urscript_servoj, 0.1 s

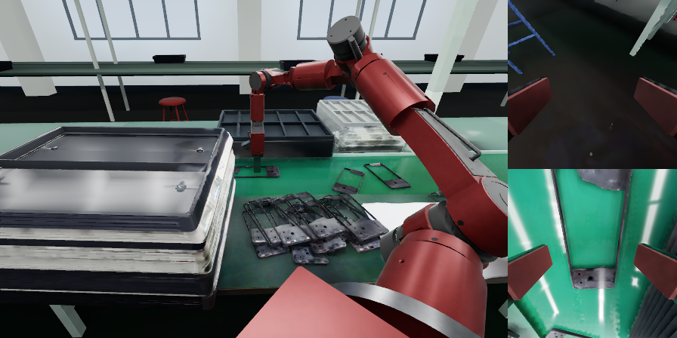R joints 27 57 -58 -45 136 80 -46, 584 -631 31, 0 0 -100, 68 -74 0, 92. L joints -80 -90 105 -102 16 45 -19, 575 406 -357, 75 -2 -66, -2 -100 1, 91. Torso joints 270. Base. Head -48 30. Camera 67 -39 456, 58 -64 -50, -74 -67 0
servoj([0.4726, 0.9983, -1.0175, -0.7907, 2.3802, 1.3963, -0.8089]) # right
rq_move(0) # right
servoj([-1.4021, -1.5673, 1.8292, -1.7744, 0.2867, 0.7864, -0.3375]) # left
rq_move(1) # left
set_torso([0.270])
set_base([0.000, 0.000, 0.0000])
set_head([-0.8375, 0.5229])

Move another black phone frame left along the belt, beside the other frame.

servoj([0.4884, 0.9834, -1.0158, -0.7980, 2.3644, 1.4122, -0.7631]) # right
rq_move(1) # right
rq_move(2) # left
set_base([0.000, 0.000, 0.0003])
